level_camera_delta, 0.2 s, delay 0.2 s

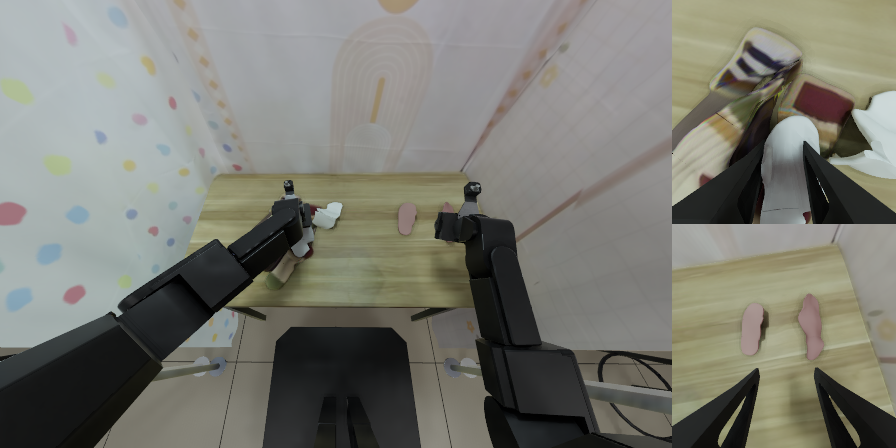R 305 504 284, 9 83 55, 99 -1 -15, 61. L -129 600 357, -6 93 37, 99 0 17, 42. Base. Camera 629, 0 87 50, 100 0 0

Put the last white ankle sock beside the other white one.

R500500500500500500501 L502494494499500500495 B500500500
